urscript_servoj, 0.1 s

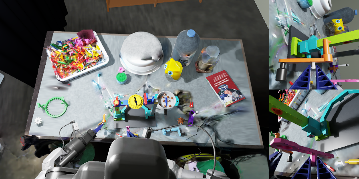R joints -16 -40 73 -113 47 39 41, 300 13 125, 74 51 -43, 8 -71 -70, 12. L joints 13 44 -27 -97 -11 -19 -15, 329 174 128, 78 -55 -30, 2 -45 89, 11. Camera 39 -12 1326, 40 0 -91, 5 -100 2
servoj([-0.2853, -0.6981, 1.2679, -1.9665, 0.8251, 0.6819, 0.7103]) # right
rq_move(226) # right
servoj([0.2352, 0.7675, -0.4654, -1.6885, -0.1976, -0.3390, -0.2664]) # left
rq_move(227) # left

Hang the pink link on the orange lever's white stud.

rq_move(255) # right
servoj([0.2100, 0.6733, -0.4792, -1.6238, -0.1613, -0.4355, -0.2846]) # left
rq_move(255) # left
